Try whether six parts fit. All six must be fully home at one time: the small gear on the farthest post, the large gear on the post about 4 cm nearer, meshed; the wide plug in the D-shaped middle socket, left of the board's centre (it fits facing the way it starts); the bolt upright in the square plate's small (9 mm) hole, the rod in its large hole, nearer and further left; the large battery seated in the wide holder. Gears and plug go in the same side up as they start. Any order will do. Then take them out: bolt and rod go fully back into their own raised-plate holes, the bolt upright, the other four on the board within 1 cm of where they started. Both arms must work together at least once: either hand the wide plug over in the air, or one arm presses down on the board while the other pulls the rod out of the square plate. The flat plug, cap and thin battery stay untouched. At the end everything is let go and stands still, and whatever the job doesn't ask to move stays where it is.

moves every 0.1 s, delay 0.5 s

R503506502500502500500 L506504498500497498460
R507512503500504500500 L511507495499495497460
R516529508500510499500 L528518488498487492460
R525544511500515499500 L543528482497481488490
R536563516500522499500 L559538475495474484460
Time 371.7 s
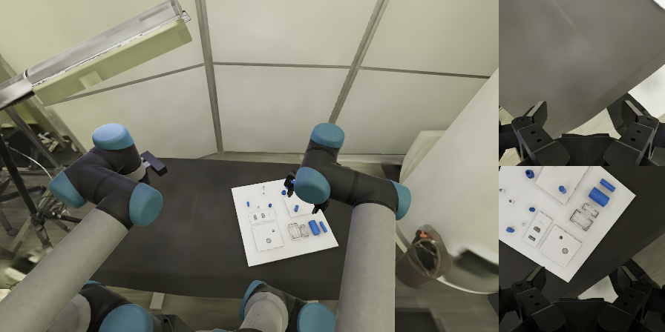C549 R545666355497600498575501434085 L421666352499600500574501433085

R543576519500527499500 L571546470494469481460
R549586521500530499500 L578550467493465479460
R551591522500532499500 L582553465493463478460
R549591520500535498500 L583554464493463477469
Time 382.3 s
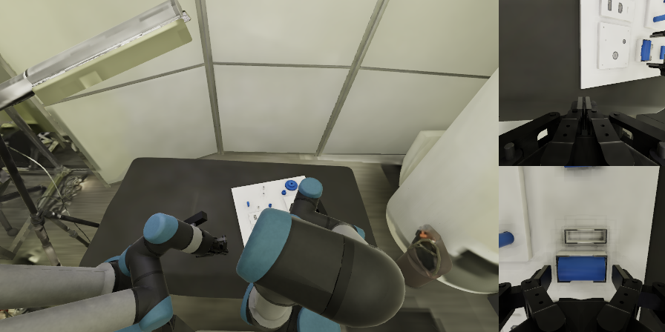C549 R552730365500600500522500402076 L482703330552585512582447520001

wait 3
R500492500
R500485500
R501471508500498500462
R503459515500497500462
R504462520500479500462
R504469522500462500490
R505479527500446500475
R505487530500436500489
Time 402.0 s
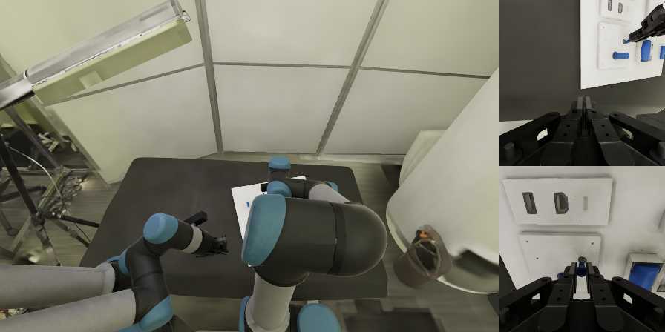C549 R529728367500594466597508521011 L482703330552585512582447520001

R500503499501500500490
R500503499
R500504500
R501503500
R501502500
R501501501
R501501502
R501501503
R501501503
R501501504
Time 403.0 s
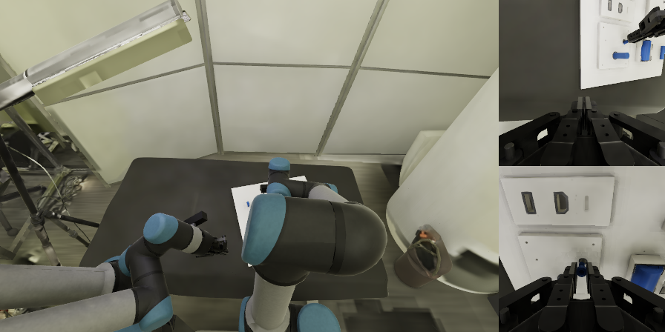C549 R529729367500594466597508521011 L482703330552585512582447520001

R501501503
R501501502504500500490
R500501501507500500490
R500501499511500500490
R500501497514500500490
R500501496516500500490
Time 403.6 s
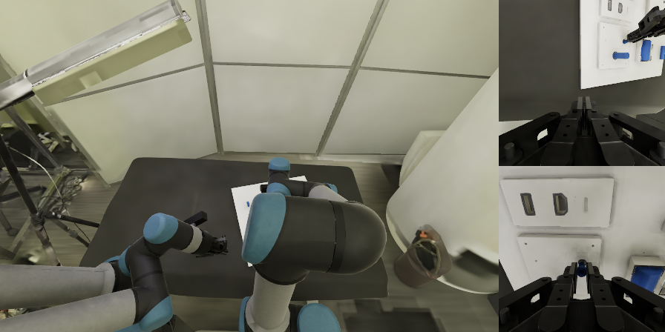C549 R529729367500594466597508521011 L482703330552585512582447520001

R500501496517500500490
R500501496517500500490
R500501495517500500490
R500501495516500500490
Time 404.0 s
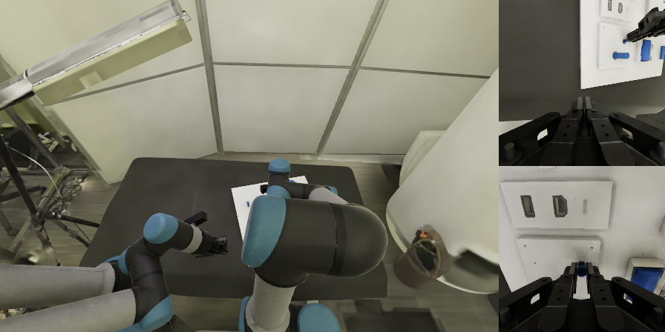C549 R529729367500596472597506522011 L482703330552585512582447520001

R500501495515500499490
R500502496512500500490
R500502496509500500490
R500503497506500500490
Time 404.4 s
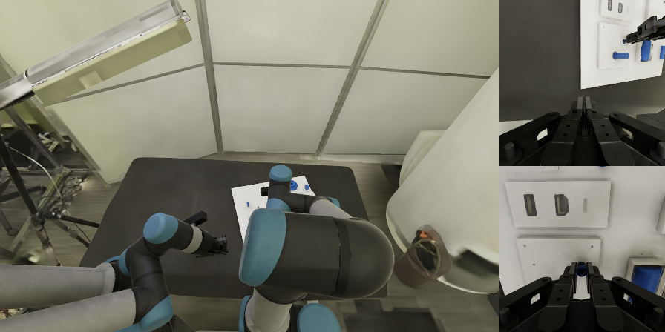C549 R529730366500599486597503522011 L482703330552585512582447520001

R500503498504500500490
R500502498
R500501498
hold
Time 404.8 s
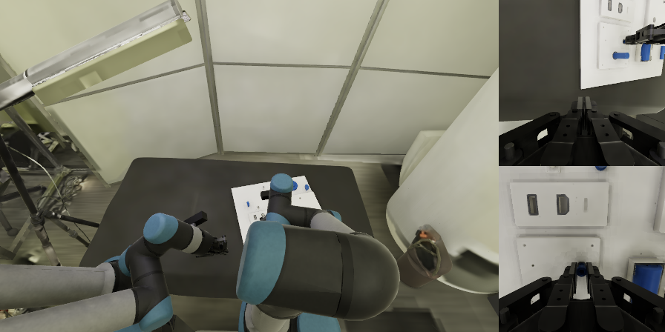C549 R529730366500600498597500523011 L482703330552585512582447520001

hold
hold
hold
R500500499499500500523
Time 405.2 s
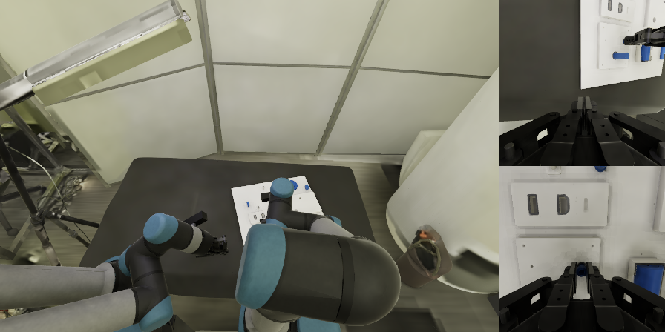C549 R529731365500600501597499523011 L482703330552585512582447520001

R500500499499500500523
R500500499499500500523
R500500499499500500523
R501500499500500500515
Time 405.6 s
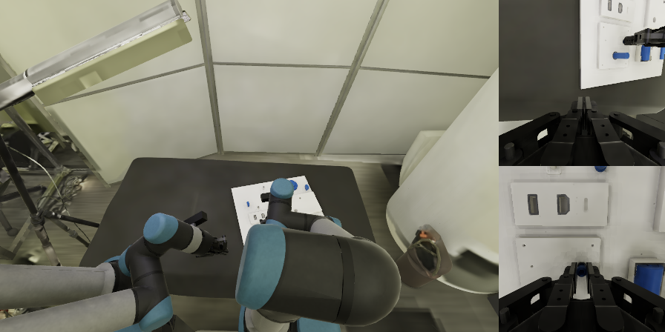C549 R529731365500600502597499523011 L482703330552585512582447520001

hold
hold
hold
hold
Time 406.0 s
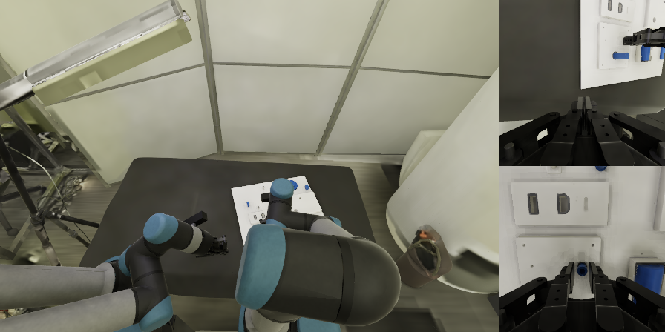C549 R529731365500600501597500523033 L482703330552585512582447520001

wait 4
R500492500
R500485501
R511475514
R522468528499501500500
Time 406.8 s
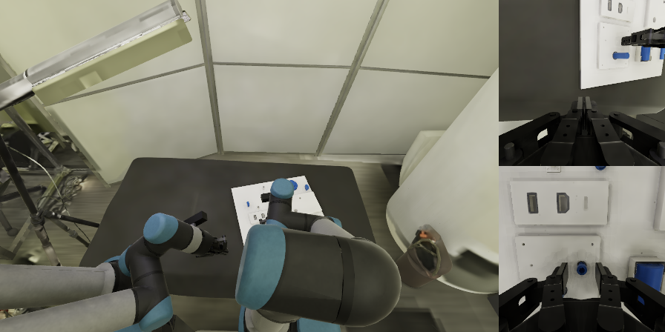C549 R529731365500600501597499523034 L482703330552585512582447520001

R539473549
R553480566
R563488578
R570494586499502500500
R573498590
R575500591
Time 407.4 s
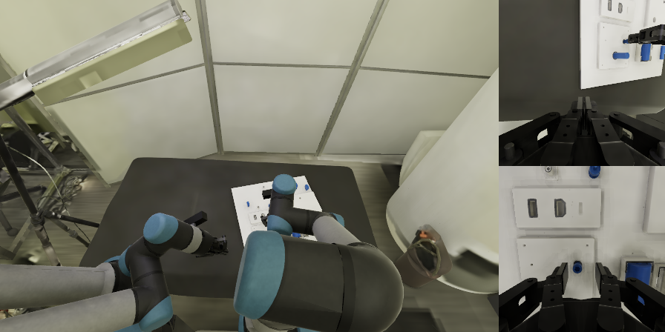C549 R532725369500600501597500522034 L482703330552585512582447520001

R574501590
R573502588499502500500
R564508577
R556513567
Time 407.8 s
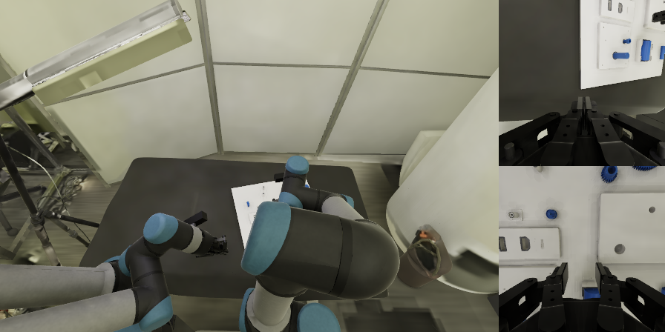C549 R547722388500600501598500521034 L482703330552585512582447520001

R540518548
R527521532
R515518518
R508513510
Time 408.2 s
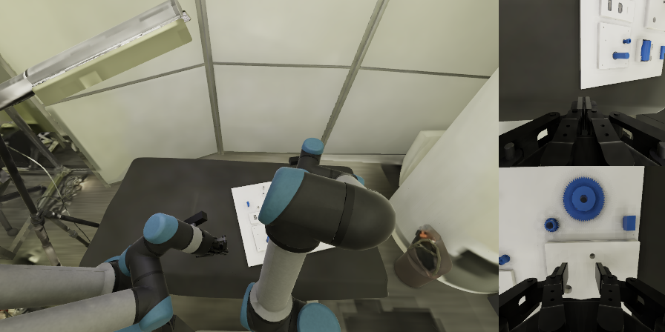C549 R564722410500600500598500520034 L482703330552585512582447520001

R504508505
R502505503
R501503502
R500502501
